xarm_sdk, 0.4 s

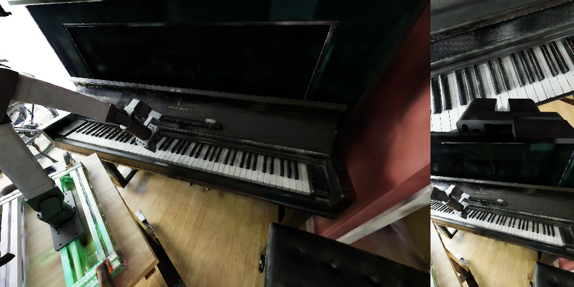R 350 71 28, 43 9 -90, 20 -98 0, 0. Camera 229 -495 537, 48 54 -69, 72 -69 -4
arm.set_servo_cartesian([349.8, 71.1, 28.1, -180.0, -26.3, 11.5])
arm.set_gripper_position(0)

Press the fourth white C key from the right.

arm.set_servo_cartesian([347.5, 85.2, 3.1, -180.3, -22.8, 14.0])
